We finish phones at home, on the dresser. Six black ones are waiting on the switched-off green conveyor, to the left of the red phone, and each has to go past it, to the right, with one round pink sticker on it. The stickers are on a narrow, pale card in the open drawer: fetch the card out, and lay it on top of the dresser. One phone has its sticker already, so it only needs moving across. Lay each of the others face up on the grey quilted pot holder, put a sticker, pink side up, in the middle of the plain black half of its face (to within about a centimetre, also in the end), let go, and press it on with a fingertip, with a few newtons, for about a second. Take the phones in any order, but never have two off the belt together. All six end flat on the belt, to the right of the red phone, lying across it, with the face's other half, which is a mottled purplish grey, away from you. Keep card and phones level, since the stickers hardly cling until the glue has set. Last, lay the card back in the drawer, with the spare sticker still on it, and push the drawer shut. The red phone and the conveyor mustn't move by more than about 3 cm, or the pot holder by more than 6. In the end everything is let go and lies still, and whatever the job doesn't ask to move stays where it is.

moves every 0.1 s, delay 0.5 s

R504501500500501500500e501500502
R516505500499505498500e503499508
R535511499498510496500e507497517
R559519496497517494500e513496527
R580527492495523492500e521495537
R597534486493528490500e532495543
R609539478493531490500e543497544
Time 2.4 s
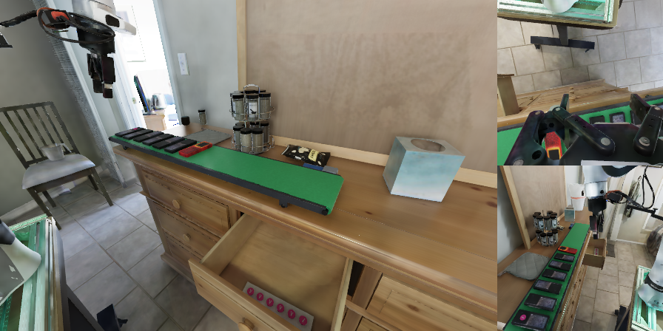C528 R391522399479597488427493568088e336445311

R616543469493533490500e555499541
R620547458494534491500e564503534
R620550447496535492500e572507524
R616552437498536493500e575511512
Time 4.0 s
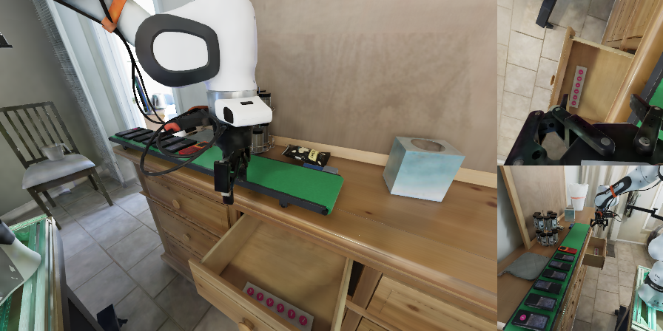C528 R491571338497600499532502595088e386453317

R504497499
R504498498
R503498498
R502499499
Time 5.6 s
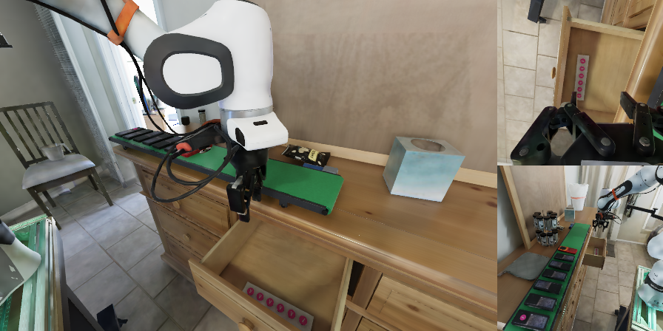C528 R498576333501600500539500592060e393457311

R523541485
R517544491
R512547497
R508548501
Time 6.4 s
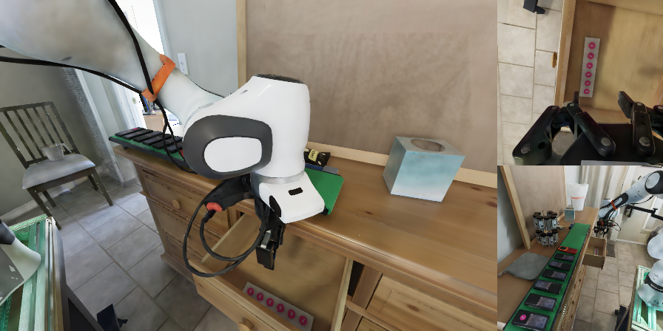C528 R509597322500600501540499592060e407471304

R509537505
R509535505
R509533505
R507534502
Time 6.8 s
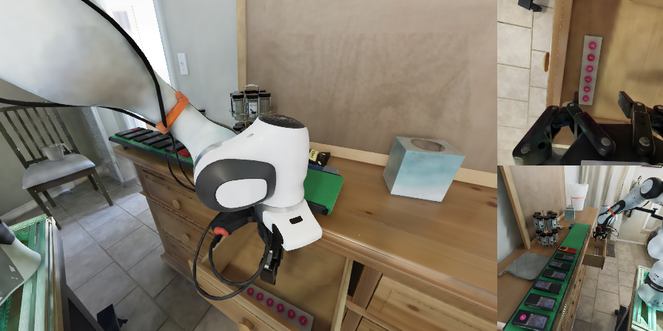C528 R510612323500600502539498592060e414479303

R505534499
R504534497
R503534496
R503525496
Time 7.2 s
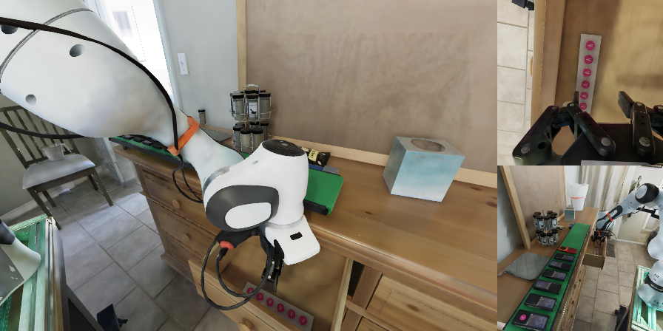C528 R511621326500600502539498592060e418486303

R502523496497500500500
R502520495497501500500
R501517494497501500500
R500516493497502500500
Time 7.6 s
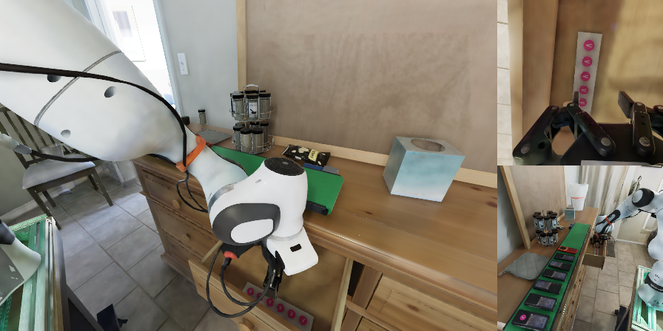C528 R512630327500600502539498592060e421492304

R499514493497503500500
R499513492497504500500
R498512493497504500500
R498512493497504500500
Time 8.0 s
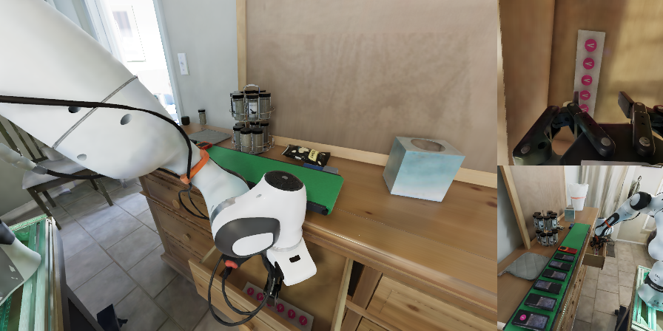C528 R512637326499600503541498591060e423496304

R498512493497504500500
R498509494497503500500
R499507496497501500500
R499504497497500500500
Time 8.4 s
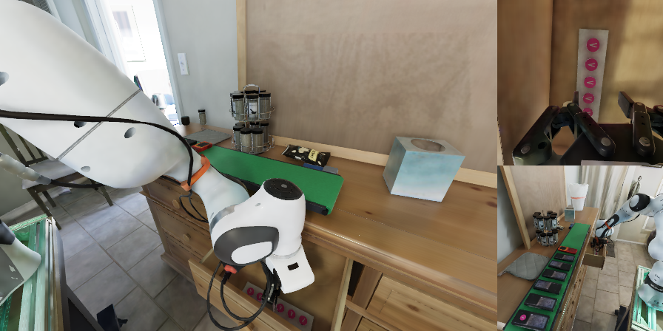C528 R511640325500600503545497590060e424498304

R499503497497500500500
R499503497497500501500
R499503496496500501500
R499502497497500501500
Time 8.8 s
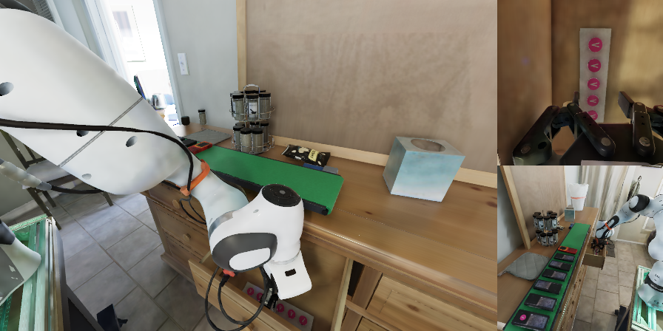C528 R511642324500600503548497588060e424499303

hold
hold
hold
hold
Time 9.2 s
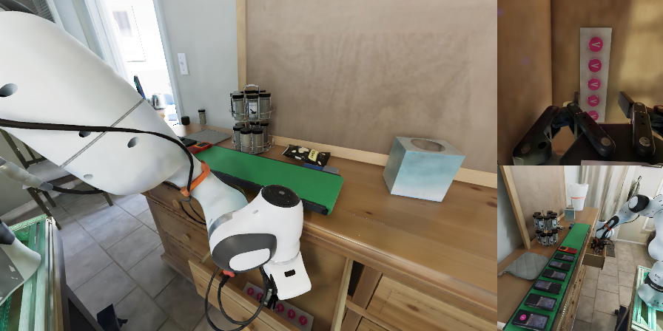C528 R511642324500600502548498588060e424500304

hold
R498499501
R498499501
R498499501
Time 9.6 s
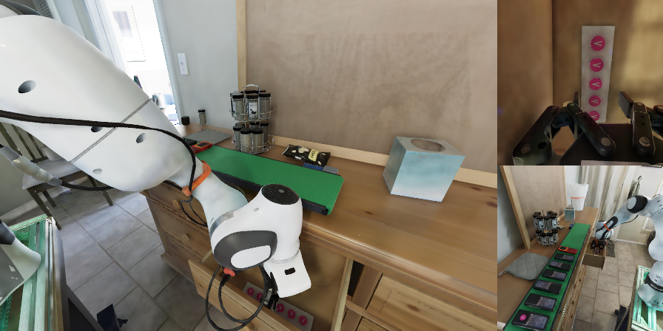C528 R511643323500600500548500588060e425500306

hold
hold
R498503501
R498507501
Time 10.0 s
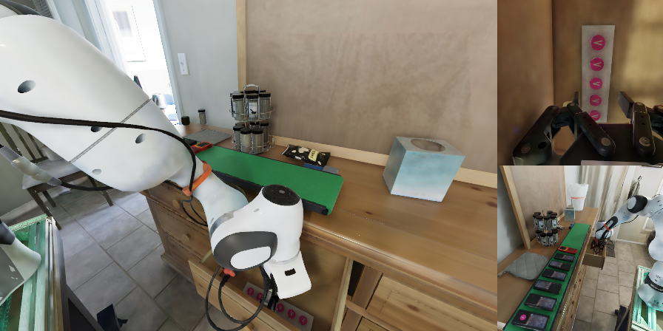C528 R511643323500600500549500587060e425500306

R499509501
R499511501
R500512500
R501513500
R503513499
R504513499
R505513499
R505513499
R505511499
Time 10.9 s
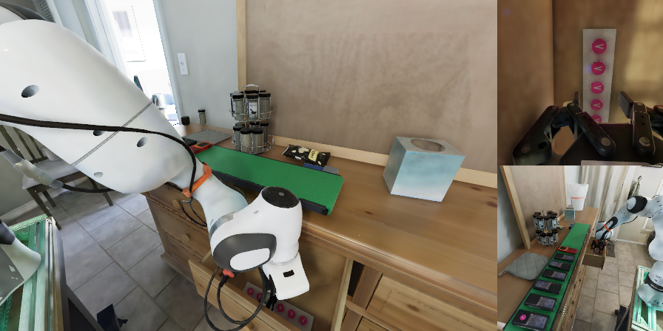C528 R510645323499600500549501587060e425501306

R506509499
R506507499
R506506499
R505506499
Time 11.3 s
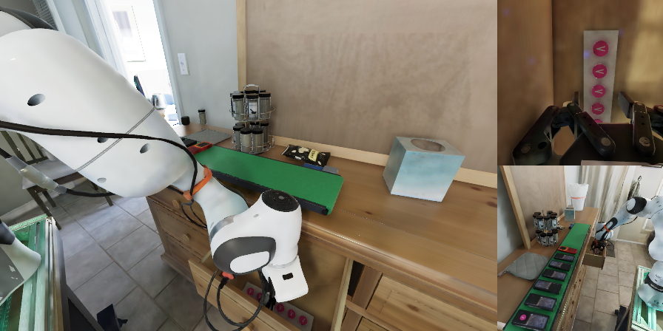C528 R509647324498600500549501587060e425502306

R505506499
R505505499
R504504500
R503503500
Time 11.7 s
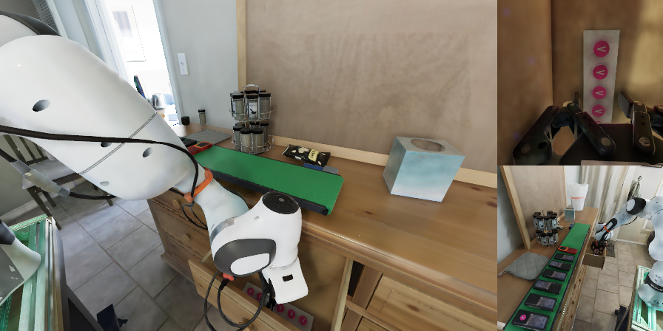C528 R510647323498600500549501587060e426503306

R502503500
R501503500
R500503500
R499503500
R499503500
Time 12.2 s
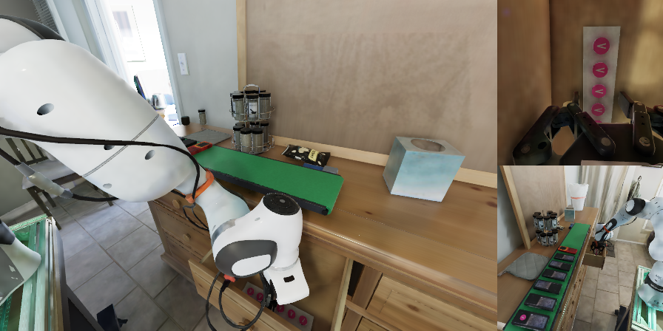C528 R511648323499600500549501587060e426504306

R499503500
R499503500
R499503500
R499503500
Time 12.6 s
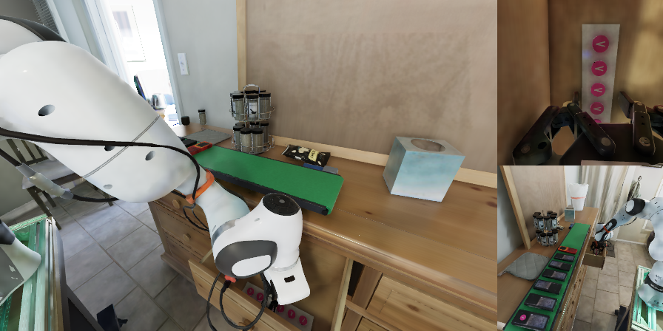C528 R511648323500600500548500588060e426504307

R499503500
R499500500
R499497500
R499497500
R499497500
R499497500
R499497500
R499497500
R499497500
R499497500500499500484
R499497500500499500484
R498498499500499500487
R496496499
R495497497
R495497497
R495497497
R495497498
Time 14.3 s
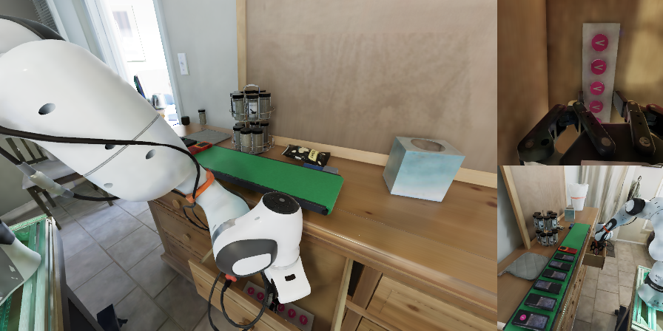C528 R512647324500600500548499588044e426504307

R495497497
R495497498
R495497498
R496497498500500501460
R496497498500500501460
R498497499500501500460
R499497500
R500497501
R502497501
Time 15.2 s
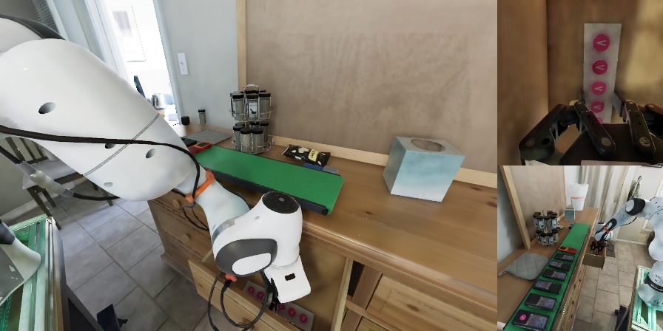C528 R511647324500600500547500588044e426503307

R503497501
R503498501
R502499501
R502500501
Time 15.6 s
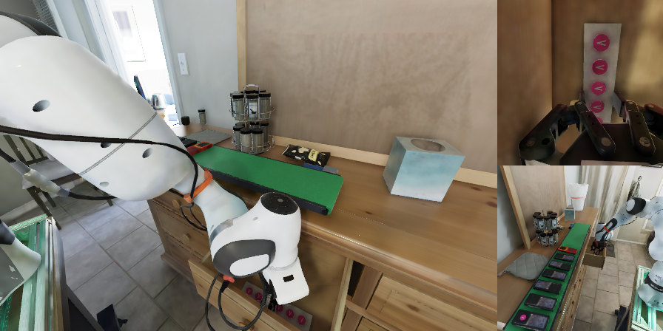C528 R510647323499600500547500588044e426503306

hold
hold
hold
hold
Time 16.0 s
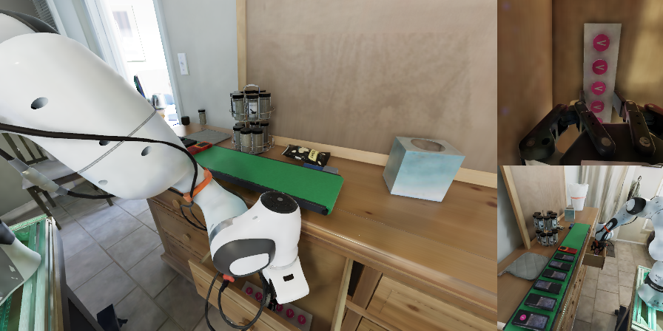C528 R511647323500600500547500588044e425502306

hold
hold
hold
R500496501
R500491501
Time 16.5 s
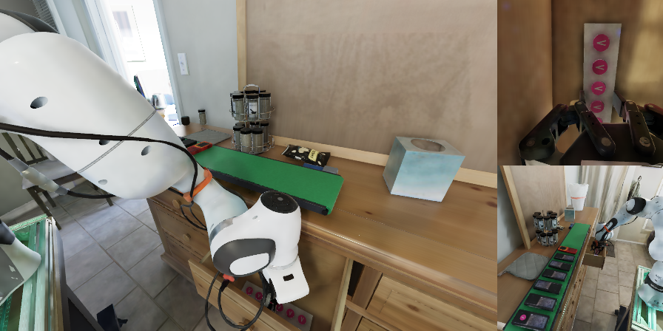C528 R511647323500600500548500588044e425502306

R500485501500498501490
R500480502500496501490
R498476502500492501490
R495474502500488502490
R493468500500489503490
R491463497500492503490
R490459495500495503490
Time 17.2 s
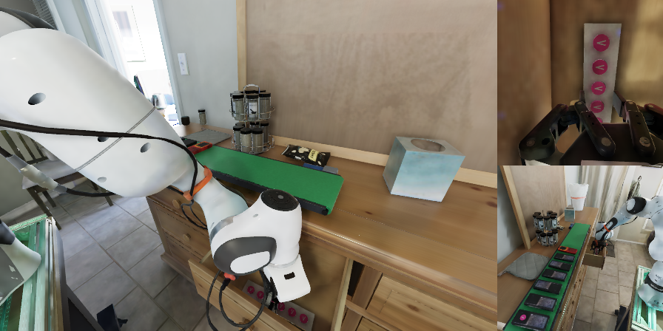C528 R512645323501600500548499588044e425501306

R489458494500496503490
R486459492500496503490
R484460491500497503490
R483460491501497504490
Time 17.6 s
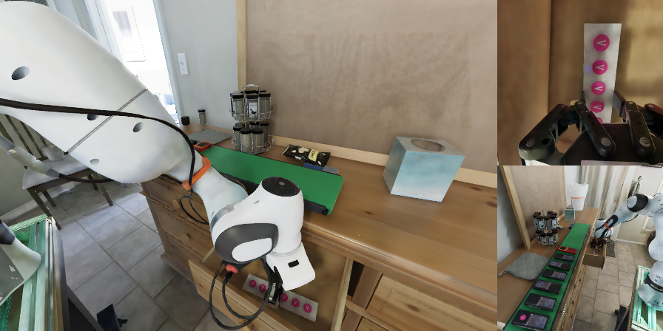C528 R514637325502600500542499591044e423496306

R483460491501497504490
R485457494502497504490
R486455497502498503490
R488454500502498503490
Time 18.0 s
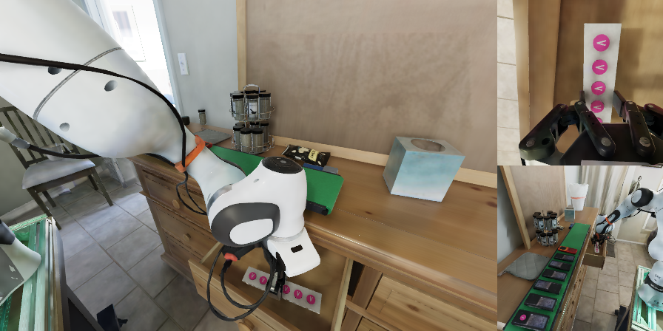C528 R514627323503600499541499591044e420489305

R488453501502498503490
R488453501502497503490
R489453500502497503490
R489454500502497503490
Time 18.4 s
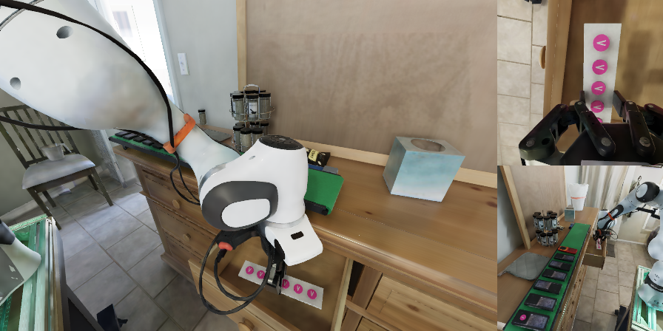C528 R512614320503600499540500591044e415481304

R490454500502498503490
R490449500502498503490
R491445501502497503490
R491437501502497503490
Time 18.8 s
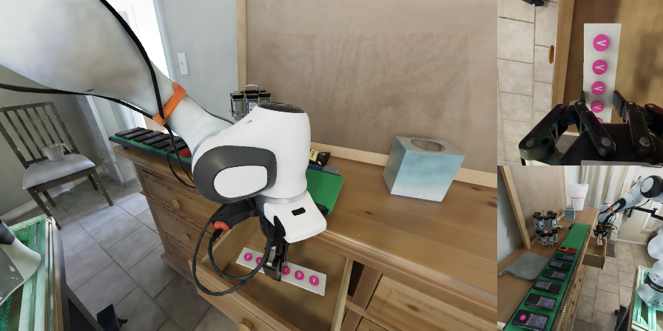C528 R512601320503600498540500591044e409473304

R492431501502497503490
R493433503503497502490
R494438504503497502490
R491446511503497502490
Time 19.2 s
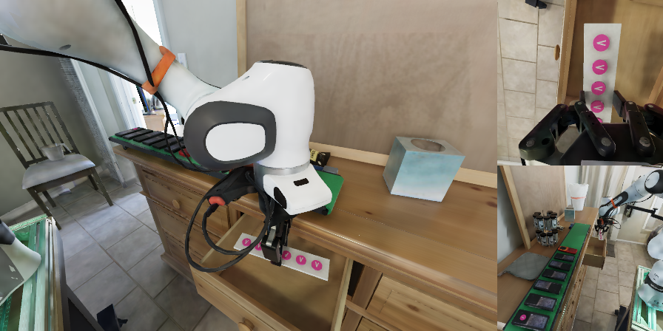C528 R511589320502600498541501591044e405468305

R489453517503497502490
R484462527503497502490
R481469534503497502490
R476479539503498503490
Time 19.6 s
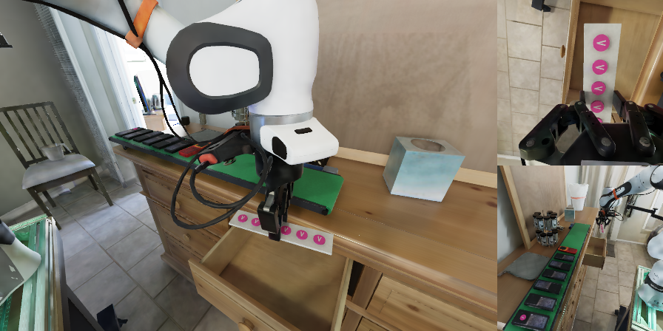C528 R510569320502600497541502591044e397461308

R472486542503498503490
R470491543502499502490
R470492544
R470491544
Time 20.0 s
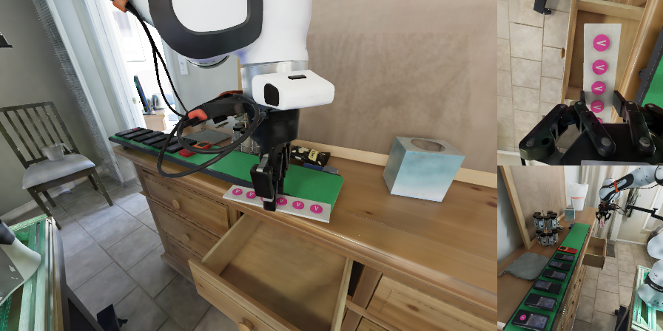C528 R507557326502600498540501592044e391456311

R472491543
R473490543
R474491543
R475491543
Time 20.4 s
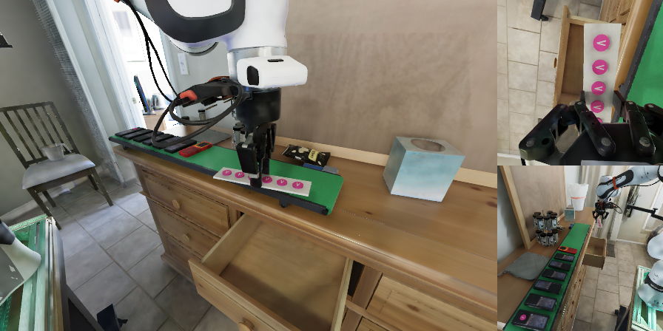C528 R501554336501600499538501592044e387453315

R475491543
R476491544
R476491544
R477490544
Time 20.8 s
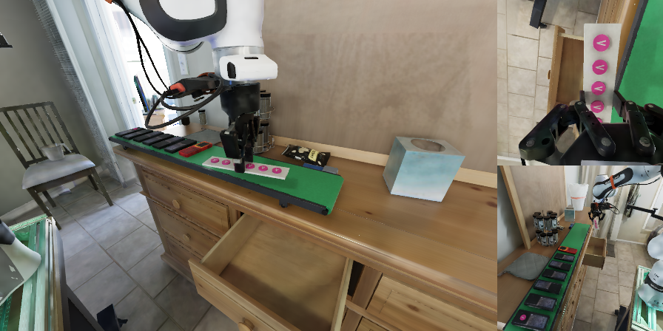C528 R492553350500600498538502592044e381451319

R477490545
R477490545
R477490545
R477491545
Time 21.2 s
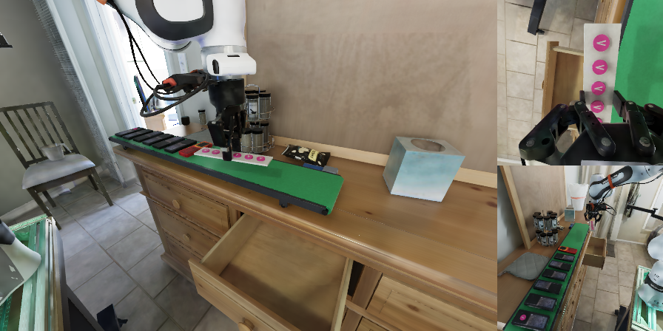C528 R485552361499600498538502592044e378449323

R477491545
R477490545
R476490545503500500490
R476490545503500501490
